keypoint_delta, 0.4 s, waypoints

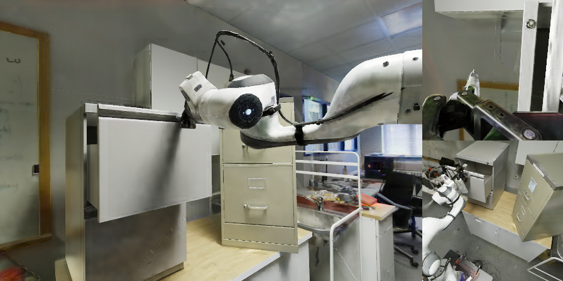R -98 -139 685, -50 -22 84, -15 97 17, 88. Camera 545, 0 -2 100, 100 2 0

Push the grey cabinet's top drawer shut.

R485505526506497500504496503
